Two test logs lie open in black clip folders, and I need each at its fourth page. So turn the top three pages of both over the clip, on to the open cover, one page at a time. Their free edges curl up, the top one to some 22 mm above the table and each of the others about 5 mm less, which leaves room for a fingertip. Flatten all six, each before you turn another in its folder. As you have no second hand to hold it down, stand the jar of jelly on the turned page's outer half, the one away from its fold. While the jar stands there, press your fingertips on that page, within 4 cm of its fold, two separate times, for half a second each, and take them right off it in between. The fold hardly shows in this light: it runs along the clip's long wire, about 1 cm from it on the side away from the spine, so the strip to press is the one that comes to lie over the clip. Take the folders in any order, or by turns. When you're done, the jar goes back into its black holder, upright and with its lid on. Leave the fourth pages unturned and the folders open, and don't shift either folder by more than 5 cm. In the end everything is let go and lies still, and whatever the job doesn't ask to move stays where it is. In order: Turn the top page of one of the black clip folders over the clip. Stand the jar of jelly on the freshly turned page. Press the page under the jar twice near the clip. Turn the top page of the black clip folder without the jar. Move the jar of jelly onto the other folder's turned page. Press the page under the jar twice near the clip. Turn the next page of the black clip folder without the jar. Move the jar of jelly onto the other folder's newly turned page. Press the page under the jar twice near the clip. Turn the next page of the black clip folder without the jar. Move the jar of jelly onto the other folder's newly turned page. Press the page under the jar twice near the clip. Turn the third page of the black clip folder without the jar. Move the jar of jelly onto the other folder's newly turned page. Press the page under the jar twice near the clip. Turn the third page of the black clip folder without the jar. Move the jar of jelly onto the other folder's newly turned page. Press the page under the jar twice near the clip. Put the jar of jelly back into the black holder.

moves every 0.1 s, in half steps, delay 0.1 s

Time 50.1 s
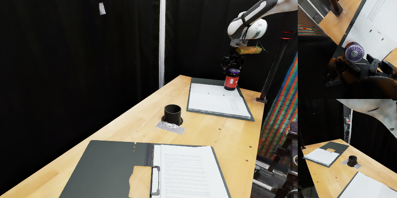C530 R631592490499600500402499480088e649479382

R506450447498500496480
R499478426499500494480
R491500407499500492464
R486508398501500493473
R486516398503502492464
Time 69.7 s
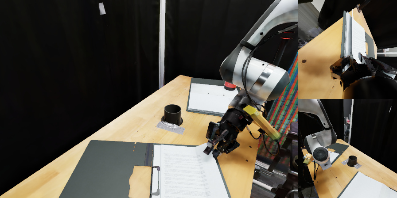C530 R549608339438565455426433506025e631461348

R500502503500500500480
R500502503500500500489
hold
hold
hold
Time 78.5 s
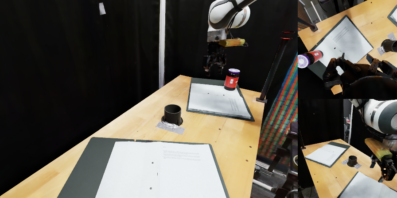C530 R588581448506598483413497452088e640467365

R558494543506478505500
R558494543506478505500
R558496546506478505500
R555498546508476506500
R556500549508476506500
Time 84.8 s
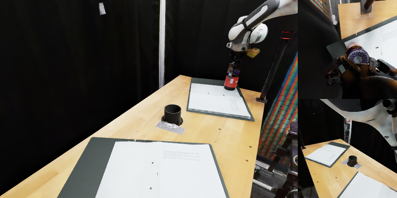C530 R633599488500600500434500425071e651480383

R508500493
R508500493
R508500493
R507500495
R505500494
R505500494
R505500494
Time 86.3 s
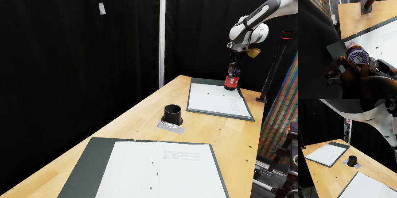C530 R633599488499600500434500425071e652479383

R502486494
R499474494
R497450490
R493426489
R473410479
R455400470
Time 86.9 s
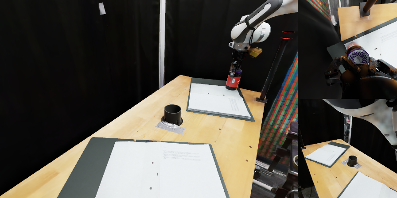C530 R635597486499600499433499426071e652477382

R433412455
R418430443
R408446436
R408454433
R410456437504504495490
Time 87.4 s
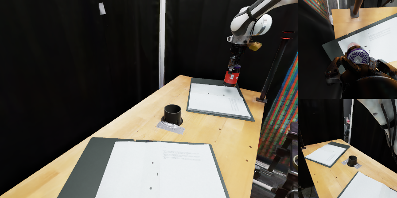C530 R625588478499600498435498424071e651470375

R413454442505504497490
R412452447507506498490
R413452449507506498490
R413452449507506498490
R411452451507504501490
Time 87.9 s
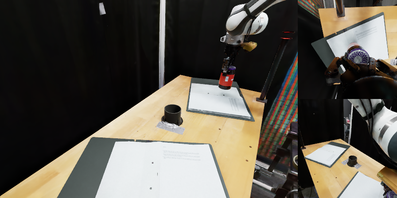C530 R611586465500600497435498424071e647465368

R411454451507504501490
R411454451507504501490
R411454451508506499490
R409454451508506499490
R409454451508506499490
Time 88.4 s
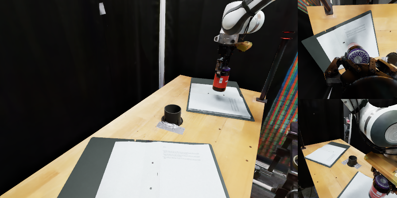C530 R597584454500600496435497424071e645462362

R407454450507504501490
R409454451507504501490
R410454450507506501490
R411454451507506501490
R410454450507506501490
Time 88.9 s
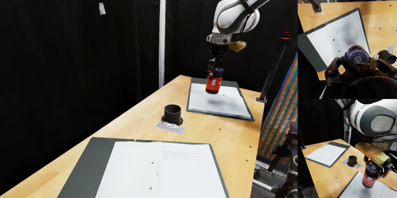C530 R583581442500600497435498424071e642460357

R410452450507506501490
R408452449507504501490
R409454447506504499490
R409454447506506499490
R409454447506506499490
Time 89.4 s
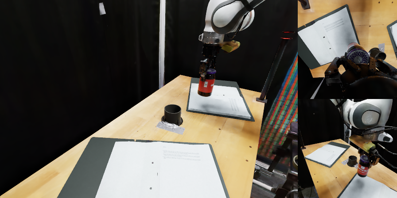C530 R569579431500600498435498424071e639459353

R409454447506506499490
R408456449506506499490
R405456449504506498490
R404458450504506498490
R401460451504506498490
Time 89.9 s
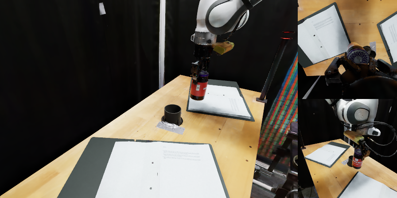C530 R556577419500600498435498424071e636459349

R400466452504506498490
R397470453504504498490
R395474453504504498490
R395476453504506498490
R392476453504506498490
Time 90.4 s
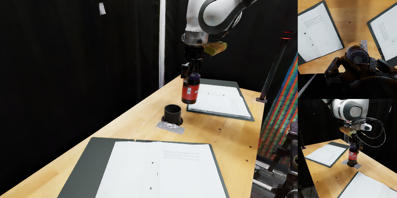C530 R543576407500600499435499424071e633460347

R392476453504506498490
R393476452504506498490
R391476451504506498490
R391476451502506497490
R390476449503506500490
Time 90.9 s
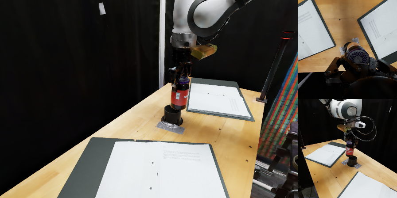C530 R529576396500600499435499424071e626464345

R390478449503504500490
R391480448504502498490
R392482446504498498490
R391486445504494498490
R391490445504488498490
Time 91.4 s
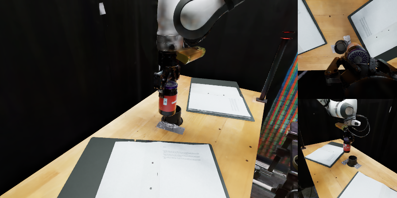C530 R515576385500600498437499422071e619469343

R391492445503484500490
R391496445503480500490
R391500445503474500490
R391502445503468500490
R391502445504466501490
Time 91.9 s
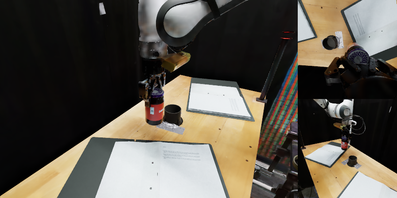C530 R501579374501600498448499414071e611478342

R392502443504466501490
R390502442504466501490
R392502441502466501490
R392504441503466502490
R397504447503468502490
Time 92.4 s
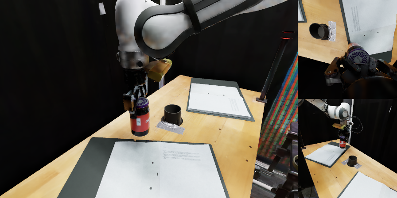C530 R488583364502600499468499405071e601493340

R414500458503476502490
R415500453506474512490e456674463
R418476472506482518490
R437454484506490518490
R466454491504498511490
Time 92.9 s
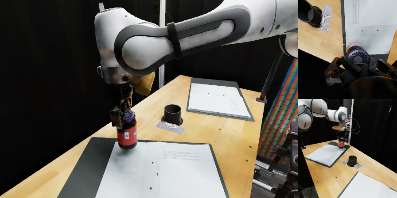C530 R477590356501600499485499401071e594514336

R479464494503500505490
R486472489
R488478486
R483476489
R478466496504500508490
